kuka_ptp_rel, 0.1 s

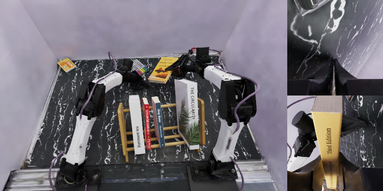R joints 2 116 84 -6 -47 55, 488 -144 160, 51 75 -42, -15 -41 -90, 19. L joints -23 146 114 -19 27 -63, 508 -27 12, 33 -64 -69, 36 -59 72, 2. Camera -119 4 830, 56 -1 -83, -4 -100 -2

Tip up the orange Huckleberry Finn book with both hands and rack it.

R: PTP_REL {A1 1.73, A2 -2.01, A3 0.91, A4 -2.66, A5 3.72, A6 -1.50}
R: GRIP(5.0)
L: PTP_REL {A1 0.40, A2 -2.41, A3 -1.88, A4 -1.23, A5 -0.66, A6 -0.22}
L: GRIP(15.1)
